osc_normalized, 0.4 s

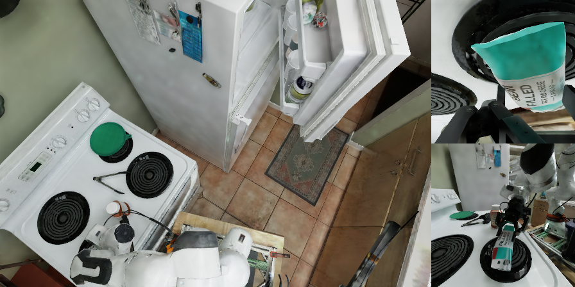R -112 568 59, -37 56 -75, -85 -52 3, 63. Camera 101 75 1159, 34 8 -94, 23 -97 0

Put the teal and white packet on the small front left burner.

[0.003, 0.004, -0.001, 0.000, 0.000, 0.000, -1.00]
